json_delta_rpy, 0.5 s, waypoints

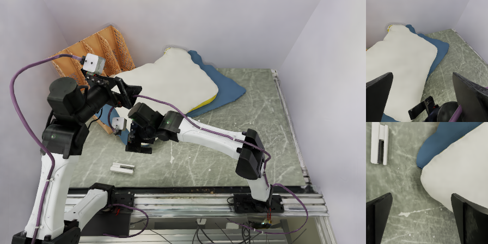R 218 174 189, 24 61 -75, 96 -2 28, 89. L 268 190 441, 85 -52 -6, -50 -84 22, 91. Camera -182 40 963, 52 -3 -85, -1 -100 4

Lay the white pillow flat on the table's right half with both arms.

{"right": {"position": {"x": 39.6, "y": -54.6, "z": 44.1}, "rotation": {"roll": -0.2, "pitch": -12.5, "yaw": 6.1}}, "left": {"position": {"x": -5.8, "y": -1.6, "z": -38.4}, "rotation": {"roll": 13.3, "pitch": -1.1, "yaw": 3.4}}}
